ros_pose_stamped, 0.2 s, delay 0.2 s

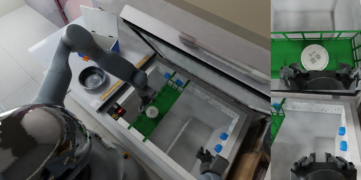R 423 -356 57, 61 9 -78, 14 -99 0, 24. L 444 20 -45, 0 -35 -94, -100 1 0, 103. Camera 117 -136 883, 36 31 -88, 65 -76 0
right_pose: {position: {x: 0.4228, y: -0.3555, z: 0.0566}, orientation: {x: -0.942, y: -0.067, z: -0.327, w: 0.023}}
right_gripper: {position: 0.0238}
left_pose: {position: {x: 0.4444, y: 0.0196, z: -0.0452}, orientation: {x: 0.693, y: -0.699, z: 0.123, w: 0.126}}
left_gripper: {position: 0.1029}

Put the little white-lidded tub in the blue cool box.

right_pose: {position: {x: 0.4229, y: -0.3557, z: 0.0566}, orientation: {x: -0.942, y: -0.068, z: -0.327, w: 0.023}}
right_gripper: {position: 0.0242}
left_pose: {position: {x: 0.4572, y: 0.0076, z: -0.0850}, orientation: {x: 0.696, y: -0.697, z: 0.122, w: 0.123}}
left_gripper: {position: 0.1031}
